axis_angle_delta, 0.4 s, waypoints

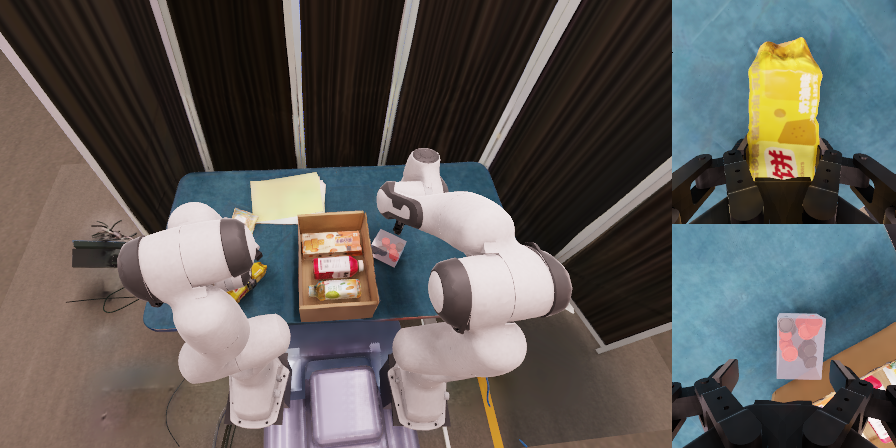R 450 -213 205, 1 0 -100, -88 48 -1, 85. L 297 336 36, 0 -1 -100, -61 -80 1, 53. Camera -196 33 1198, 54 -1 -84, 1 -100 2

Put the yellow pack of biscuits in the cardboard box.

right position: 0.0 0.0 0.0
left position: 0.2 -1.9 9.4; rotation: 0.06 -0.08 -0.99 2.7; gripper: 5.3
